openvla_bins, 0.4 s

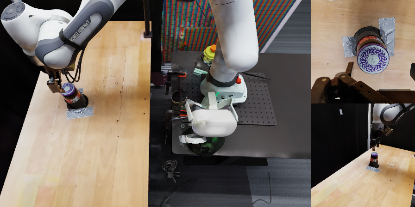R -376 -84 822, 0 46 89, 9 88 -46, 84. Camera 884, 0 -46 -89

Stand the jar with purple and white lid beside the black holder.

128 128 128 128 128 128 255
